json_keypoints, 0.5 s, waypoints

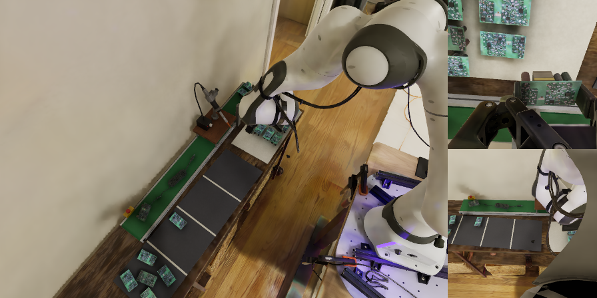R 553 -181 97, 22 0 -97, -4 100 -1, 61. Camera 311 430 993, 27 -43 -86, -85 -53 0
{"arm": {"points": [526.8, -181.2, 214.2, 555.3, -221.9, 97.6, 551.7, -140.6, 96.7]}}

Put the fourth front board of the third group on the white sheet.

{"arm": {"points": [552.0, -233.9, 183.8, 582.2, -255.6, 67.9, 583.8, -214.4, 67.9]}}
